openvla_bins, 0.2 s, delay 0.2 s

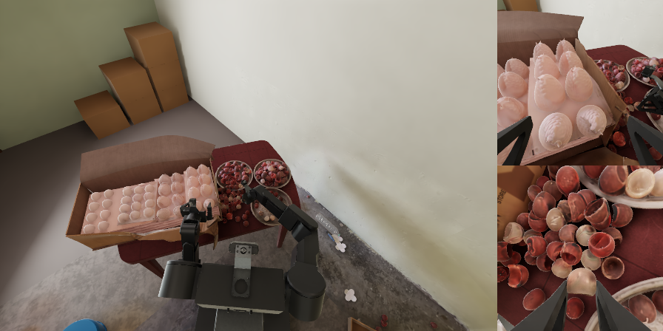R -21 215 1284, -44 41 80, 73 -35 58, 29. L -244 193 1023, 4 -50 87, 100 4 -3, 99. Camera 1204, 1 -63 -78

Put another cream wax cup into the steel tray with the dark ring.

147 132 119 130 131 128 62 128 128 128 128 128 128 253
